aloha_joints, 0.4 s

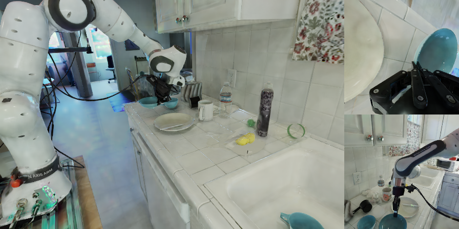R joints 5 22 6 -107 33 120 -25, 579 212 91, -17 48 -86, -24 83 51, 3. Camera 142 -684 429, 47 80 -39, 85 -53 -6
[0.080, 0.387, 0.099, -1.866, 0.571, 2.099, -0.428, 0.03]

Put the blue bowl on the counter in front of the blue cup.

[0.141, 0.393, 0.141, -1.940, 0.613, 2.245, -0.383, 0.00]
